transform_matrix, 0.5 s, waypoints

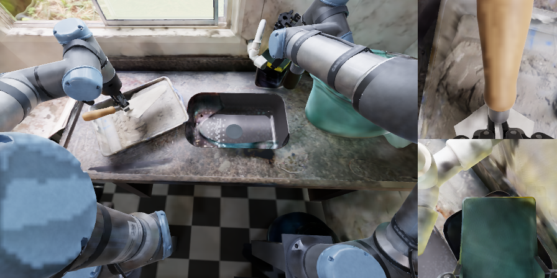R 736 -246 127, 20 23 -95, 81 -59 3, 71. L 483 346 135, 0 0 -100, 71 70 0, 9. Camera 68 -2 743, 43 4 -90, 4 -100 -3
right matrix: 0.551 0.810 0.200 0.736 0.779 -0.585 0.225 -0.246 0.300 0.032 -0.954 0.127; gripper: 0.071
left matrix: -0.699 0.715 -0.004 0.483 0.715 0.699 -0.003 0.346 0.001 -0.005 -1.000 0.135; gripper: 0.009

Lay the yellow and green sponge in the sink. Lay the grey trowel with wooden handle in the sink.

right matrix: 0.552 0.809 0.201 0.737 0.778 -0.586 0.225 -0.247 0.300 0.032 -0.953 0.132; gripper: 0.031
left matrix: -0.699 0.715 0.001 0.484 0.715 0.699 -0.001 0.346 -0.001 0.000 -1.000 0.170; gripper: 0.000
